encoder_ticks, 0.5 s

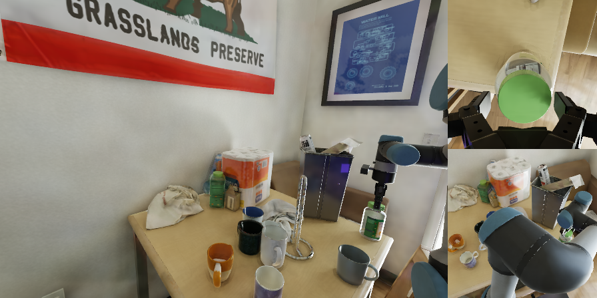R joints -244 -74 106 -121 -90 -73, 364 -430 163, -1 0 -100, 17 -99 0, 70. Camera 196 585 540, 76 -61 -20, -62 -78 4
-723,1203,3255,666,1023,1213,70

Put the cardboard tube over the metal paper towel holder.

-722,1179,3229,713,1022,1213,70
